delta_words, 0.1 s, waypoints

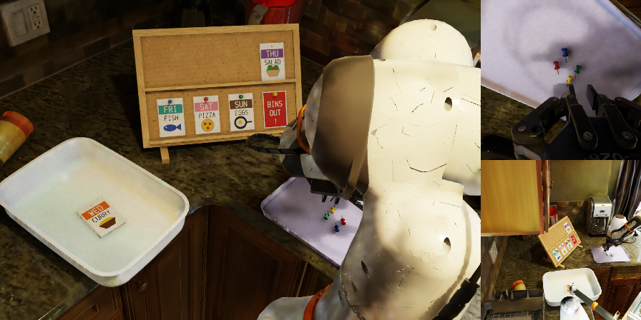R 259 781 732, 4 98 18, -99 1 16, 21. Camera 837, 5 68 73, 100 -8 0

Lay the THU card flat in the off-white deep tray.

R left 24 up 57 away 56 tipaway 6 ccw 1 open 40
